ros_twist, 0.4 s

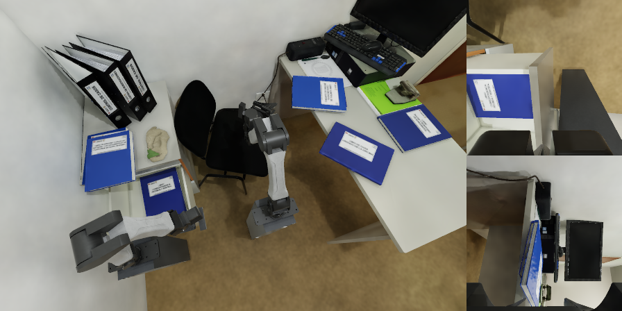R 475 -473 79, 65 -76 -7, 6 -5 100, 46. L 81 139 -65, 17 1 -99, -98 5 -17, 0. Camera -92 -87 906, 41 -12 -91, -29 -96 0

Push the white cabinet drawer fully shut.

right_twist: {linear: {x: 0.008, y: -0.130, z: -0.032}, angular: {x: -0.05, y: -0.06, z: -0.46}}
right_gripper: {position: 0.046}
left_twist: {linear: {x: -0.011, y: -0.016, z: -0.144}, angular: {x: 0.05, y: 0.03, z: -0.06}}
left_gripper: {position: 0.000}
